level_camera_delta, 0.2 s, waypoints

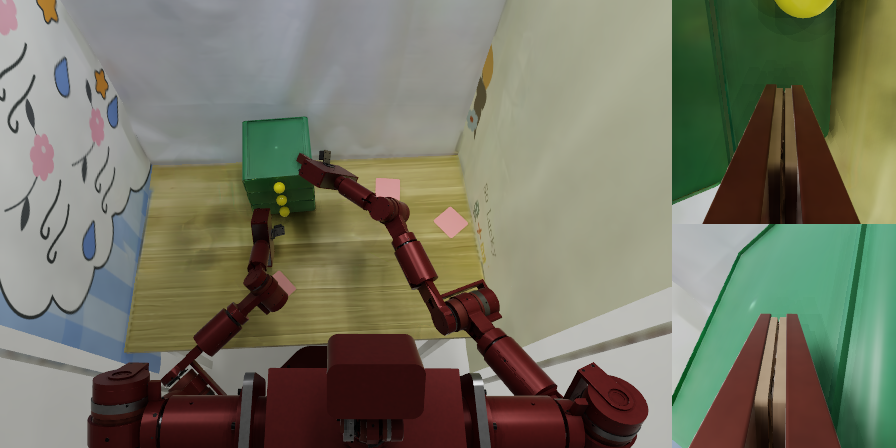R -74 1080 652, -68 31 66, 62 73 30, 0. L -181 1240 549, -2 59 81, 3 81 -59, 0. Camera 1313, 1 92 40, 100 -1 0

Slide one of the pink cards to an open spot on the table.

L500500500
